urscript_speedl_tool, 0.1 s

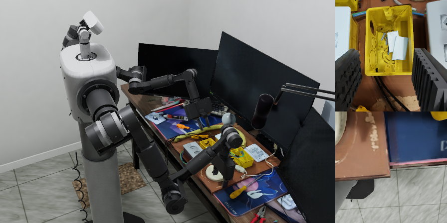R 242 1210 1217, -2 100 -1, 39 0 -92, 80. L 195 1149 1538, 32 83 -46, -89 9 -46, 36. Camera 1307, 0 56 83, 100 0 0

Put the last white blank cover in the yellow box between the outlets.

halt
